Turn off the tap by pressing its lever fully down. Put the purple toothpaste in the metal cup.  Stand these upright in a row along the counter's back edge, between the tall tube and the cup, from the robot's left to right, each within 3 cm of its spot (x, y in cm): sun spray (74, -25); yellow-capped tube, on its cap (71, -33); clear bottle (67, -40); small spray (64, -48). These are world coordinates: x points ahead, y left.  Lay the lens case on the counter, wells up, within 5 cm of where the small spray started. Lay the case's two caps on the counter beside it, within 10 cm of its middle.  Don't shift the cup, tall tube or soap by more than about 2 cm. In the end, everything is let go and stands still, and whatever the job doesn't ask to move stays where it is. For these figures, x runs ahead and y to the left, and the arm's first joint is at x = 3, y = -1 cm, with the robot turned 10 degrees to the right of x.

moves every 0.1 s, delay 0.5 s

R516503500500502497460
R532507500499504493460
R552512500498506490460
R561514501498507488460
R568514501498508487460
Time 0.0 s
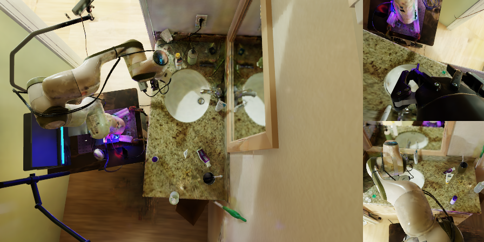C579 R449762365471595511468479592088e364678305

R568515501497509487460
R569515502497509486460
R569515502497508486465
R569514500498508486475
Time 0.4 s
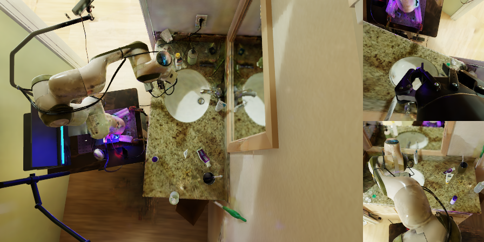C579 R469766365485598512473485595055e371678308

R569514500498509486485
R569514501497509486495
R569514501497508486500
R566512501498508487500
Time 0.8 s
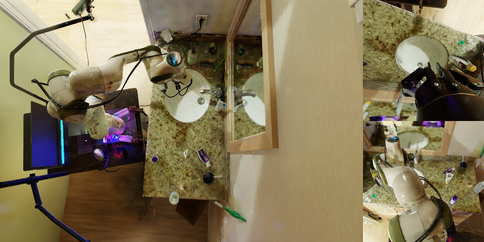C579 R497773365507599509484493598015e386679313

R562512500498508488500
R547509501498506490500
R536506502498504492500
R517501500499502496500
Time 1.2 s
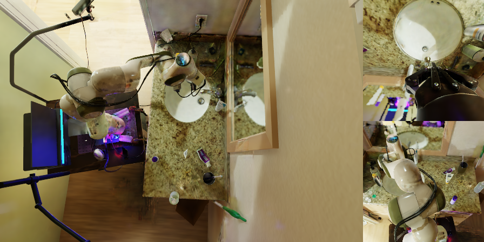C579 R526779365528596503495498600000e403684318

R506499500
hold
hold
R502502500
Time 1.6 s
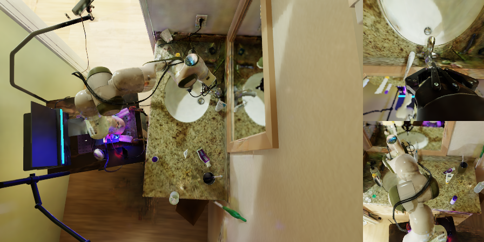C579 R547784365541591498504500600000e415690321

R505505499
R508507500
R510507501
R509506501
R508506500
R508507500
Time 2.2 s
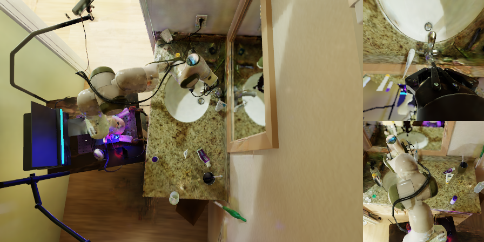C579 R549784365542591498505501600000e418691322

R508506500
R503506500
R497506501
R494508501
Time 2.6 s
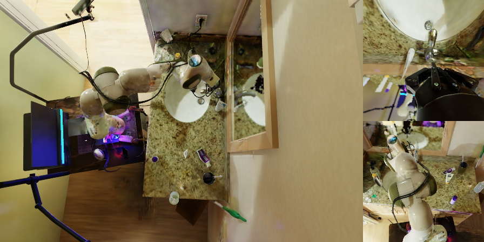C579 R552787365542591497505501600000e421694323

R493509500
R494510500
R494509500
R494509500
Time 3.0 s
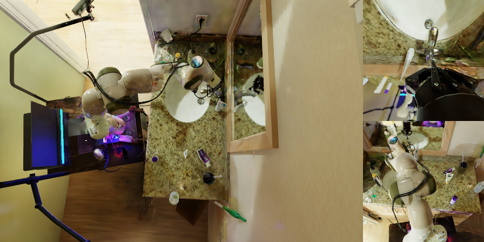C579 R553790365542591498505500600000e422695324

R495508500
R495508500
R495508500
R494509500
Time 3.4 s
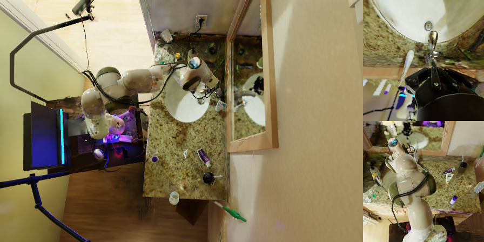C579 R551792365542591498505500600000e422695324

R496508500
R497507500
R497506500
R496508500
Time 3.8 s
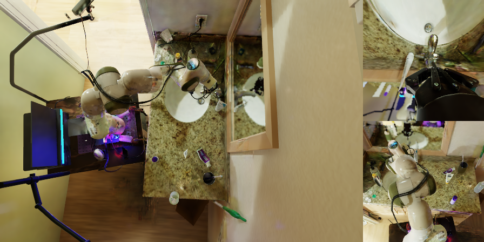C579 R548796365542591498505500600000e421694324

R495510500
R494512500
R493514500
R500500500500500500500
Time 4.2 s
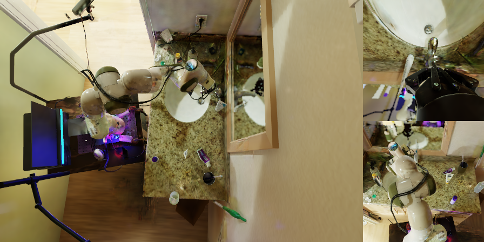C579 R547797366543590498505500600000e421694324

hold
hold
hold
hold
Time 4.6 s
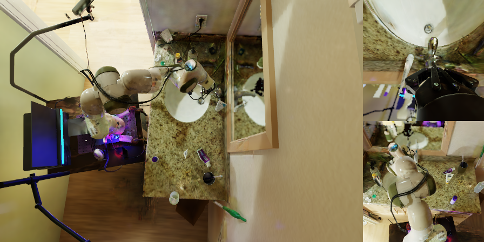C579 R547797366544590498504500600000e420694324

R490488501500500500540
R480475502500500500540
R461464511500495500540
R451465520500490500540
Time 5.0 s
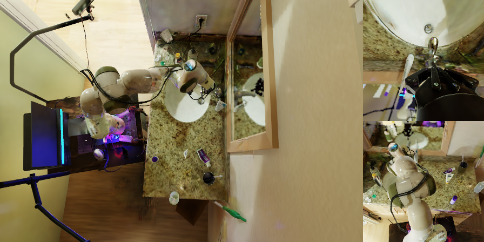C579 R547797365544590498505500600000e419693324

R446479534500484501540
R447488541500480501540
R448493546501478501540
R448492545501478500538
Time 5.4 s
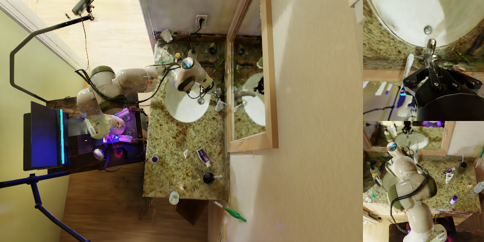C579 R540788367544590499501500600022e413689322

R448490544500478500529
R448490545500478500519
R452491542500480501510
R455492538500481501500
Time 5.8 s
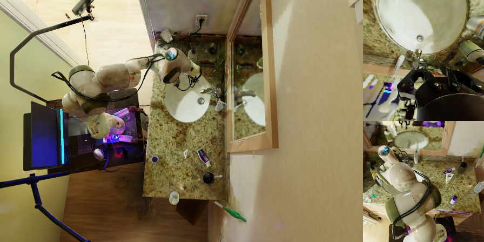C579 R517781385542590511473501596059e398682320

R466493530500485501500
R474495522501489501500
R489498508500495500500
R497500502
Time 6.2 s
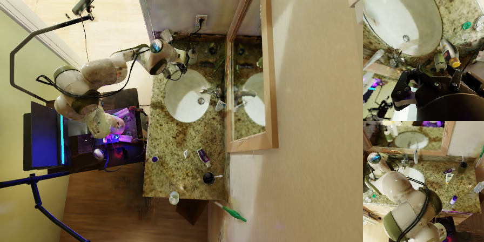C579 R495777404536590523444501583088e389679319

R501500498
hold
hold
hold
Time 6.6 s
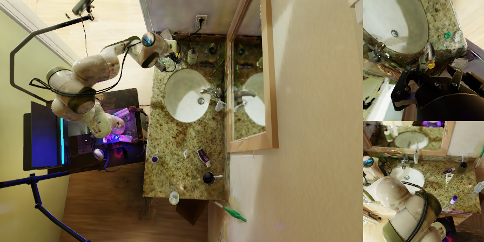C579 R485775414530591529431500572088e385679319

R508513504
R516526509
R519537514
R517535514
R510523510
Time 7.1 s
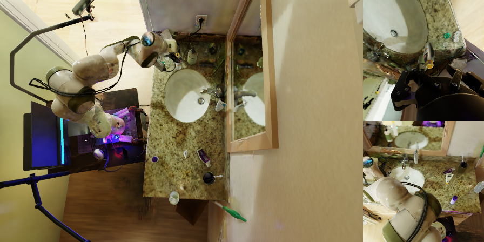C579 R484775414530591529431500572088e386679319

R507516507
R506513505
R506514505
R505509504
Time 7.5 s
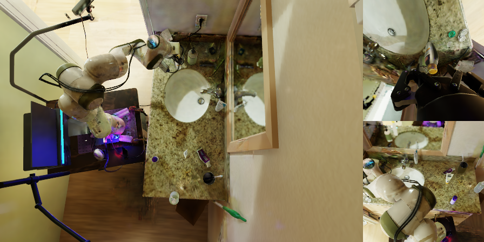C579 R489786417530591529431500572088e394681324

R502503502
hold
hold
hold
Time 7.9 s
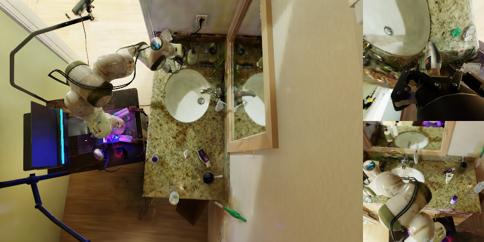C579 R492794420530591529431500572088e400684328

hold
hold
hold
R501500500500500500460
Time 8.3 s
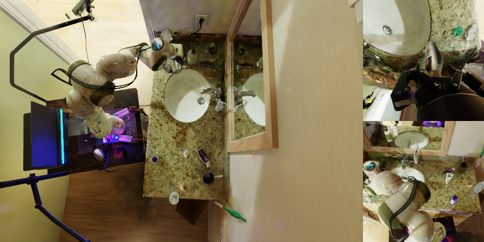C579 R493795421531591529431500572088e401685328

R501501500500500500460
R501501501500500500460
R500501501500500500460
R500501501500500500460
R501501500500500500460
R501501500500500500460
R501501500500500500460
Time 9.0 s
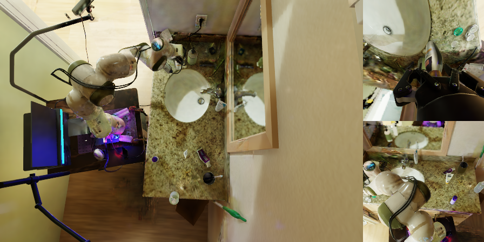C579 R493795421531591529431500572064e401685328

R501501500500500500460
hold
hold
hold
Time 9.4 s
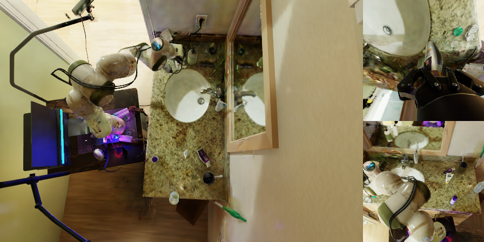C579 R493795421531591529431500572049e401685328

hold
R497486495
R494472489500501500490
R506469467500505500490
R518480450500509500490
R531497439500510500490
R532499442501510500490
R530496444501511499490
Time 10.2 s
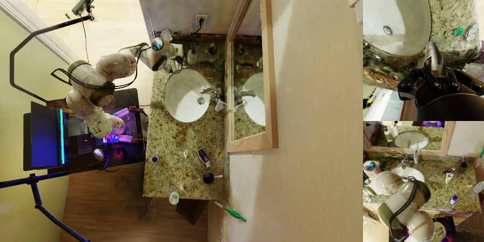C579 R493791419531591529431500573049e400684327

R531495441500511499490
R531498441500511499490
R532497442501510500490
R532497443501510500490
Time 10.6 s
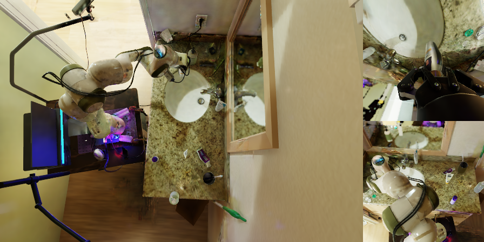C579 R504788396534591524443500582049e395681320

R533497443500511500490
R532498443500511499490
R533497443500511499490
R533497442500510500490
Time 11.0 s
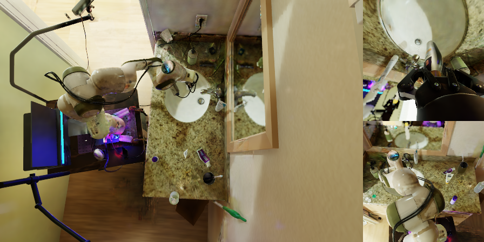C579 R517788369538591517458500591049e397681316

R534497443500510500490
R533497447501510500490
R532498450501510499490
R530500465501507500490
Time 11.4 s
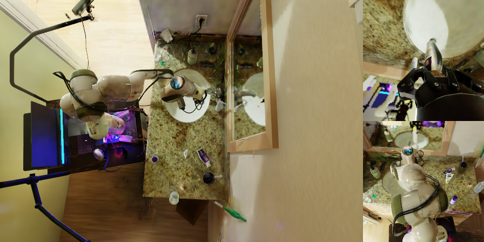C579 R531788344541591510474501596049e402682314

R530502478500504500490
R530504493
R531505497
R529505500
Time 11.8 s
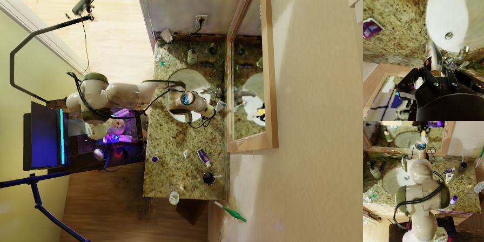C579 R544788319542591504489501599049e410686311

R527504502
R515500503
R505497502
R499494501
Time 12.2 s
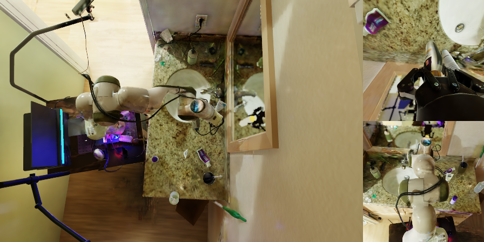C579 R556792313542591502493501600049e420692311

R499494502
R500496502
R500496502
R500497501
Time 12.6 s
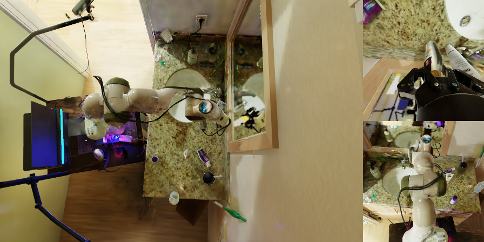C579 R563794313542591502493501600049e426696312

R499498500
hold
hold
hold
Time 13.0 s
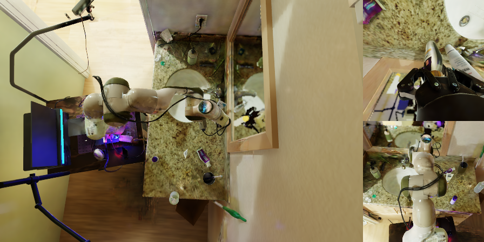C579 R563793313542591502493501600049e426696311

hold
R501502500
R501505500
R501507500
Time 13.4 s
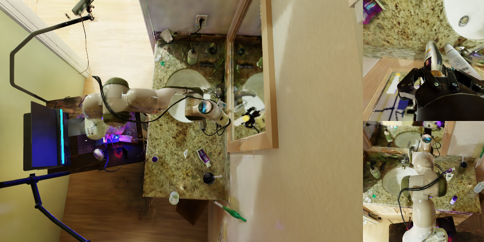C579 R563793313542591503493501600049e426696311

R501508500
R501507500
R501507500
R500509500
R500500500
R500500500
hold
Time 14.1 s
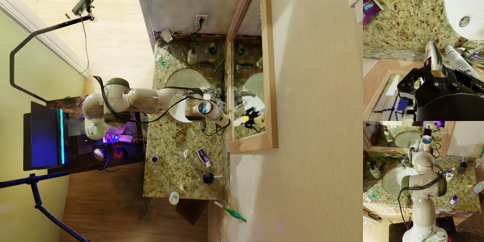C579 R563795313542591503493500600049e426696311

R500501500500500499460
R501501500500500499460
R500501500500500500460
hold
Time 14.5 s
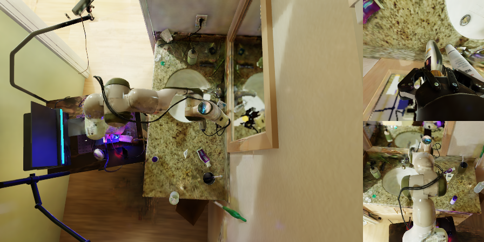C579 R563795313542591503493500600044e427697311

hold
hold
hold
R500501500500500499515
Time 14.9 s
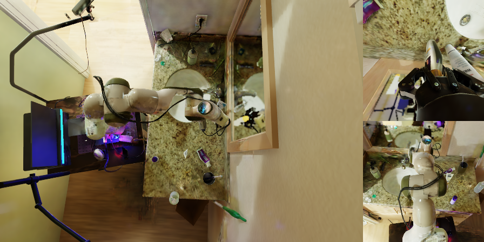C579 R564795313543590503493500600043e427696311

R500500500500500499515
R499500500500500500515
R499498500500500500509
R496488500
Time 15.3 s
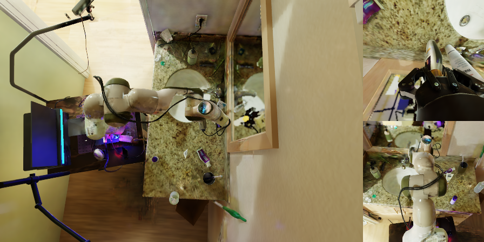C579 R563795313542590503493500600043e427696311

R491481499
R483468498
R479461498
R473462492500507501500
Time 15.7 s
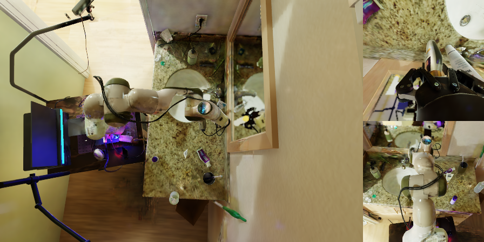C579 R563795313543590503493500600058e425696311

R468468485500513501500
R465486474499520501500
R463499470500526501500
R464506467500529501500
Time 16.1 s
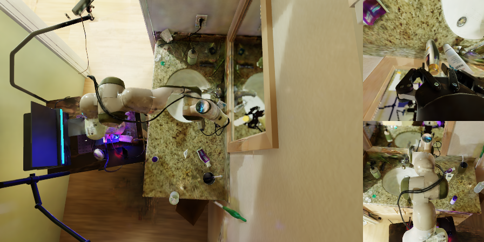C579 R559783313543590503492500600058e418691310

R465503468500529500500
R464500467499529500500
R463501467499529501500
R464502468500528501500
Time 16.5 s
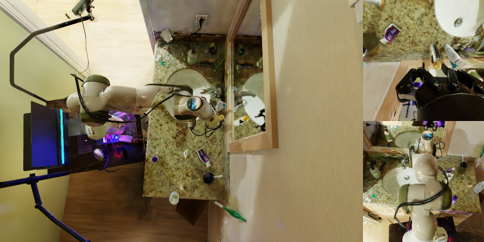C579 R545776303540591492521499598058e406684309

R465502468501528501500
R464502467500528501500
R464502467500529501500
R467502470500527500500
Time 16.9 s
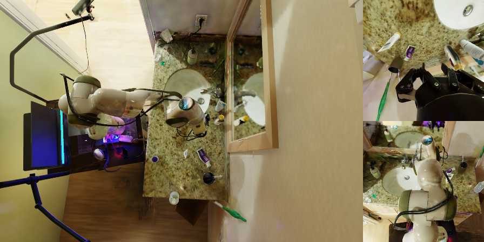C579 R530777289532591476561500579058e397681306

R469502472500524500500
R476501479500519501500
R482500485500514501500
R492500493500507500500
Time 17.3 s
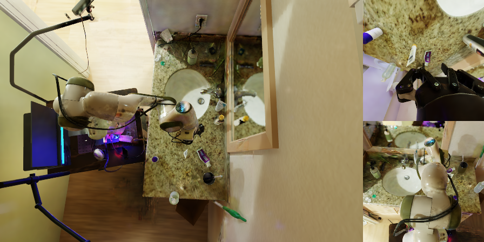C579 R515778274518592466589500546058e391679304

R497501498
hold
hold
hold
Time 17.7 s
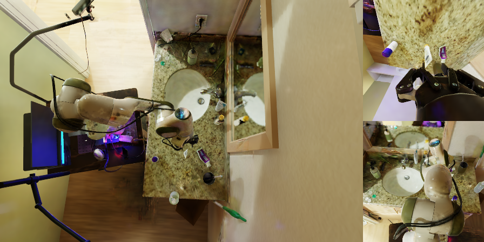C579 R506779265507592462598501521058e388679303

hold
hold
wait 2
R502514495500501500500
R503529490500503500500
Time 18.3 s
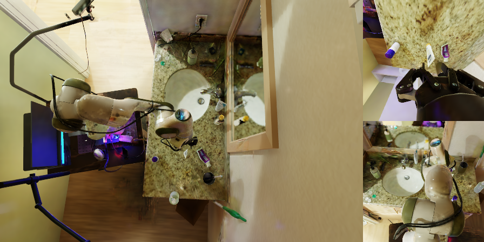C579 R504779264506592462599501517058e389679302

R504539486
R505537486
R503524489
R502517492
R502513494
R501514494
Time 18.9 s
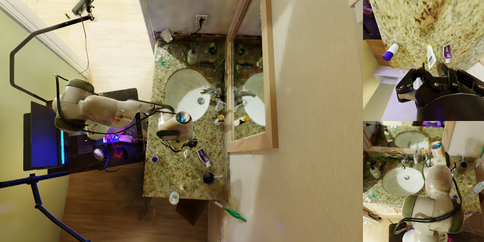C579 R505789261504592462599501514058e393680303

R501510495
R501503498
hold
hold
